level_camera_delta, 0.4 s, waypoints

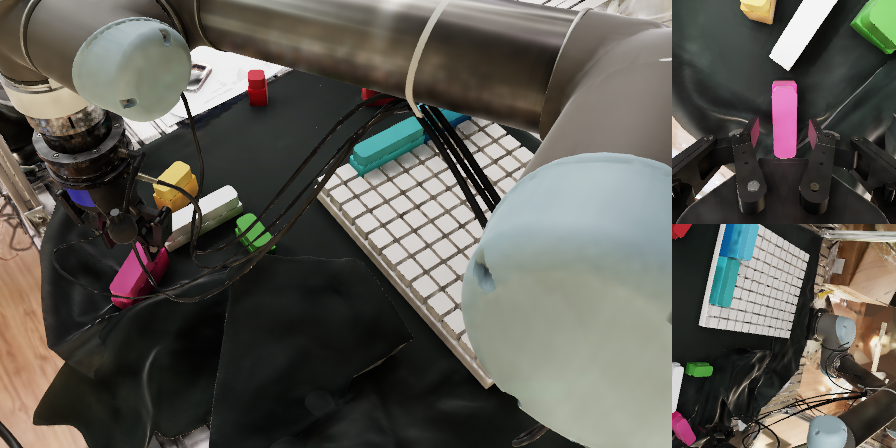R -254 628 431, 0 100 0, 95 0 -30, 56. Camera 716, 1 80 60, 100 -2 0

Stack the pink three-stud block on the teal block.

R500553500500500500499
